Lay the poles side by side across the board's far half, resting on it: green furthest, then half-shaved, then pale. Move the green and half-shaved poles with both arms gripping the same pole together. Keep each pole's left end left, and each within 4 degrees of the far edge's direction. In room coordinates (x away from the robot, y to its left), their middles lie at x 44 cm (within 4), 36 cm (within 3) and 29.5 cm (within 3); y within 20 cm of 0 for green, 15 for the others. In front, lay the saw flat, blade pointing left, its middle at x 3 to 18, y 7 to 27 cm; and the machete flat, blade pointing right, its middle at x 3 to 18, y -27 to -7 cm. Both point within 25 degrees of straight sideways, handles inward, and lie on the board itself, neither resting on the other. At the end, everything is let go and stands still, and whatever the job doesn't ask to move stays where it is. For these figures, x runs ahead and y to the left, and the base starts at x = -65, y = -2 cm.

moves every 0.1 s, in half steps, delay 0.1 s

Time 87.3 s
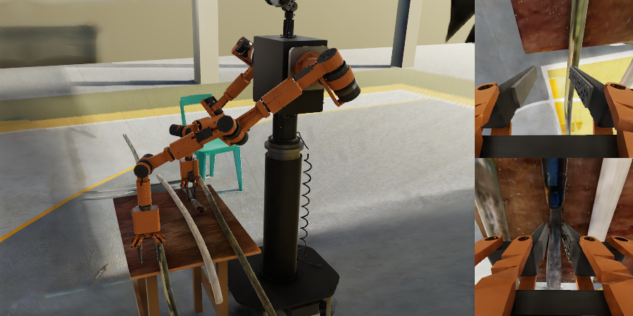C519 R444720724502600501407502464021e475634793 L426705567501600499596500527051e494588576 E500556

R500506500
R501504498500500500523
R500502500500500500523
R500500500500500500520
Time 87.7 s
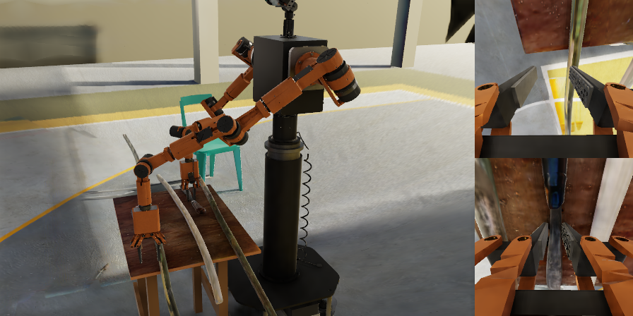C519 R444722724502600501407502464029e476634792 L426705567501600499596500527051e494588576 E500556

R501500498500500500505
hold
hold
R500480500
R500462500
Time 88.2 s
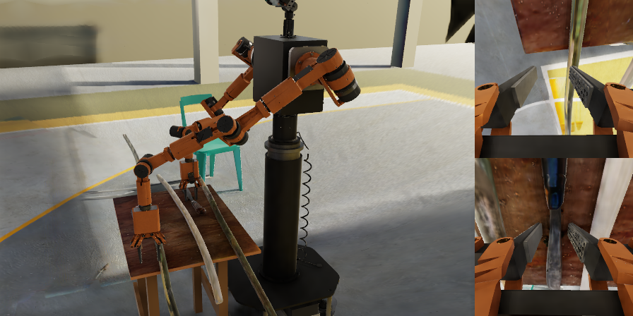C519 R444721724502600501407502464041e475634792 L426705567501600499596500527051e494588576 E500556

R486448491
R475442482
R461464468499500504500
R452490463
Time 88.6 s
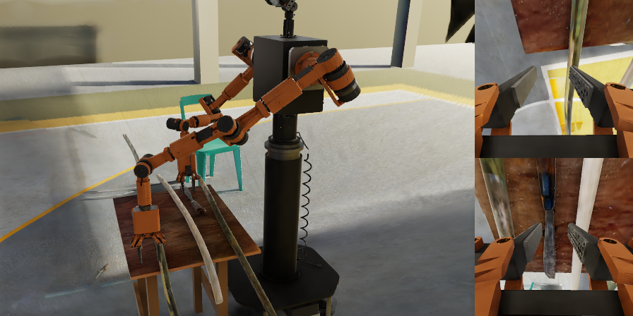C519 R440711721501600501407501464041e471632790 L426705567501600499596500527051e494588576 E500556

R449498459499502504500
R449498459
R449498459499500504500
R448498457
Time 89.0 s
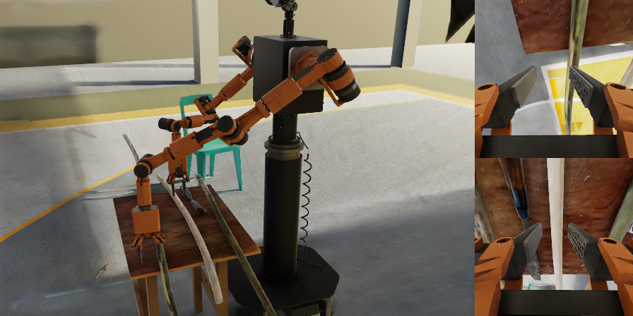C519 R429710713499600500406499465041e465631781 L426705567501600499596500527051e494588576 E500556

R450498457499500504500
R450498457498500506500
R450498457498500506500
R450498457
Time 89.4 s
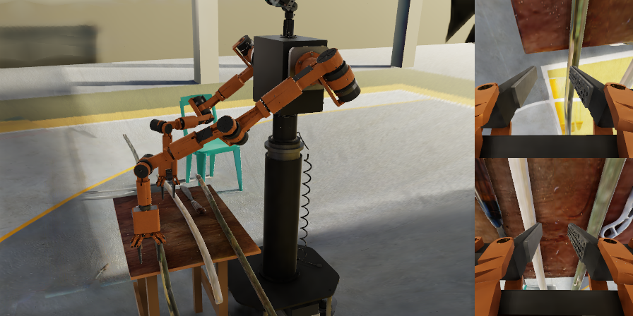C519 R418710704496600498406495465041e460629772 L426705567501600499596500527051e494588576 E500556

R449498459499500504500
R449498459498500506500
R451498460498500506500
R451498460
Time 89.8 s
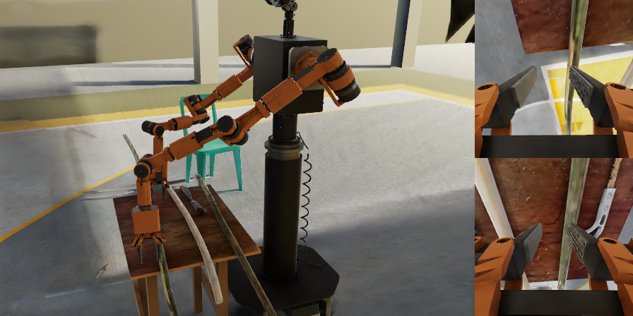C519 R407710695492600497407492465041e455625762 L426705567501600499596500527051e494588576 E500556

R449498459499500504500
R452496458
R471496474
R476494480499502502500e501492470
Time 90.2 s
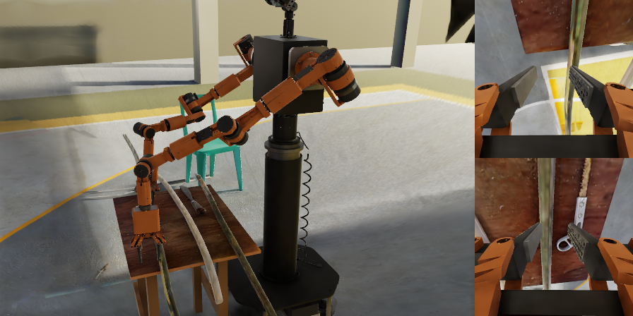C519 R396710687490599496407489466041e451621752 L426705567501600499596500527051e494588576 E500556

R472492477e500490466
R476494478499500502500
R482494485
R479484481
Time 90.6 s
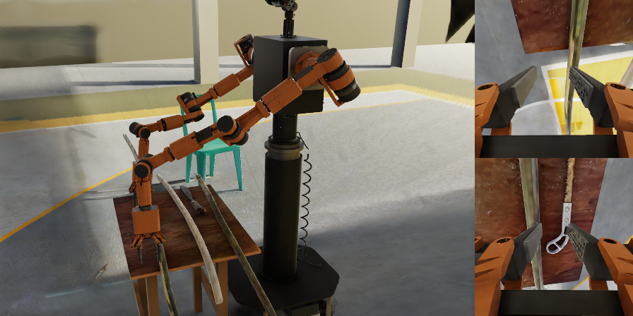C519 R392709683489599496407488466041e450618745 L426705567501600499596500527051e494588576 E500556

R469474475499500502500
R481482482
R496494494
hold
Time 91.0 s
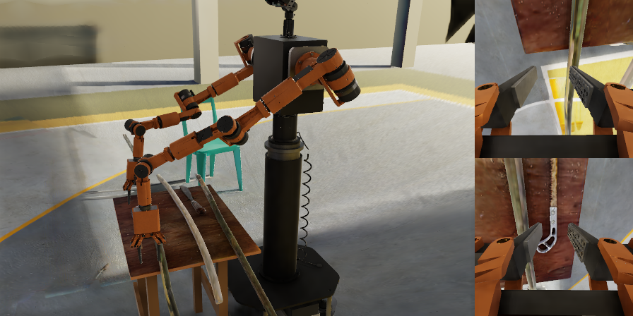C519 R386705679487599495407486466041e448614741 L426705567501600499596500527051e494588576 E500556

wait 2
R499514502
R499526502
R499540502
R497550501
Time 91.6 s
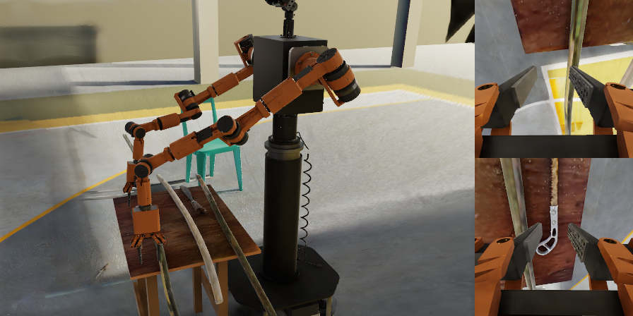C519 R386709680487599495407486466041e449614739 L426705567501600499596500527051e494588576 E500556

R496550499
R495544496
R498532499
R497516497
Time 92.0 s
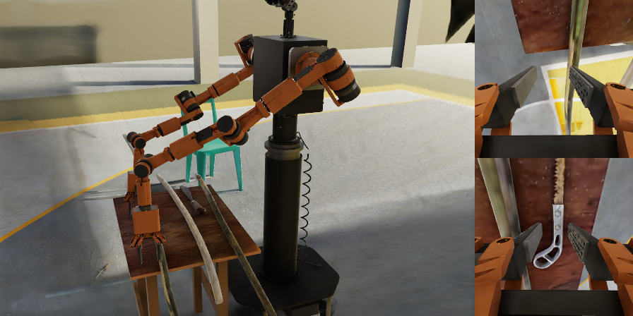C519 R386720680488599496407487466041e451614733 L426705567501600499596500527051e494588576 E500556

R499510497
R499506497
R500504500500500500460
R498500499497500501460
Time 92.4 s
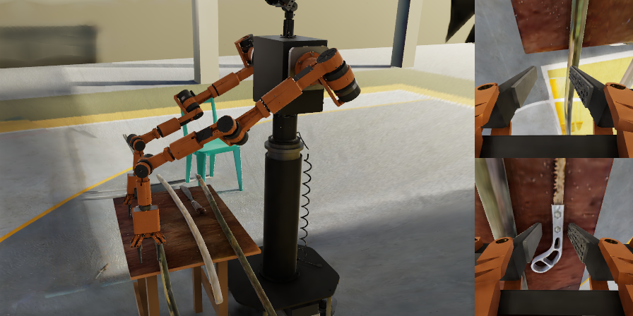C519 R386722680488599496407487465036e451612731 L426705567501600499596500527051e494588576 E500556

R498500499497500501470
R501496503500502500485
R499500502500502500485
R500500500500500500485
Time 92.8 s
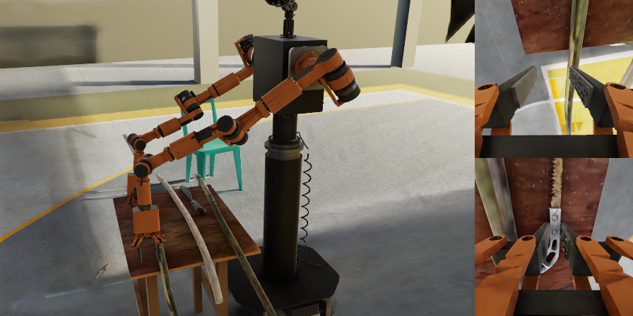C519 R386721679487599494407486466016e451613732 L426705568501600499596500526051e494588576 E500556

R501490498
R501482498
R501472496
R501462496e503506510
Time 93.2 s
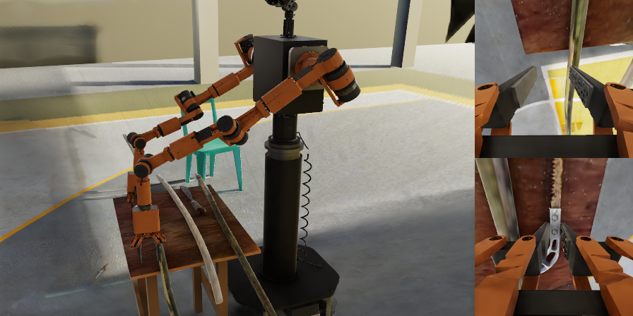C519 R386719678487599494407486466016e451614734 L426705568501600499596500526051e494588576 E500556

R502448494e502506511
R503436493
R502460494
R500492500
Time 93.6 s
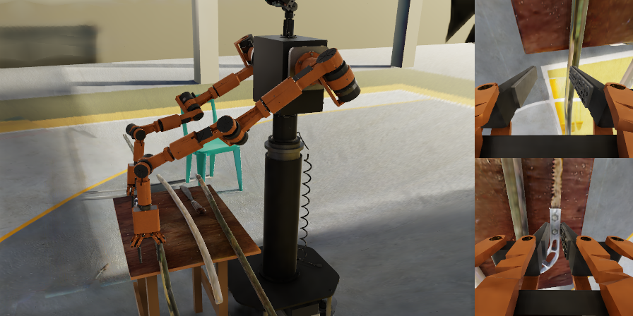C519 R387709677488599495407486465016e451615737 L426705568501600499596500526051e494588576 E500556

R500500500
hold
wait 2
R514500497
R529498492
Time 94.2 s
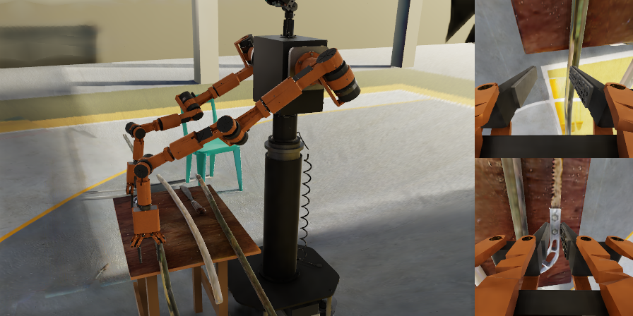C519 R387708677487599495407486466016e451615737 L426705568501600499596500526051e494588576 E500556

R547500488
R558500483
R562500483
R560500484
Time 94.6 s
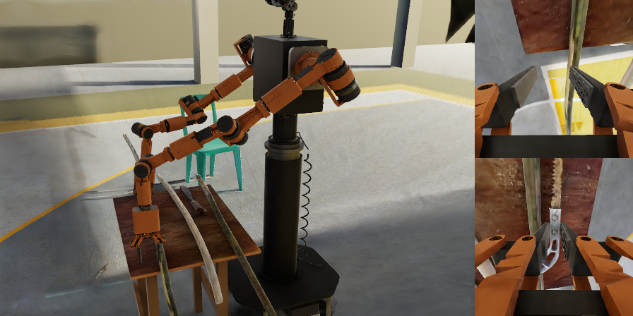C519 R396707674487599494407486466016e454619739 L426705568501600499596500526051e494588576 E500556

R560502482500496500490
R560504482
R560502482e536524495
R563502481500498500490e537524493
